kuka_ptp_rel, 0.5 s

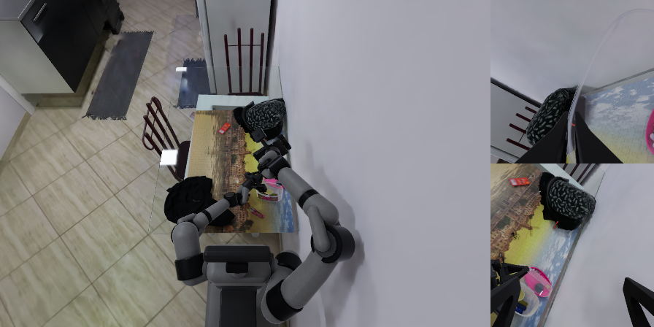R joints -143 38 -117 -100 119 27 15, 454 -112 484, 80 0 -60, 37 -79 49, 89. L joints -18 13 -51 -76 -36 -10 19, 526 -103 138, 73 -68 6, -33 -42 -84, 6. Camera -142 -22 1352, 51 1 -86, 2 -100 0

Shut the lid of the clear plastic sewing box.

L: PTP_REL {A1 0.01, A2 1.03, A3 -0.37, A4 -1.33, A5 0.12, A6 0.62, A7 -0.03}
L: GRIP(44.9)
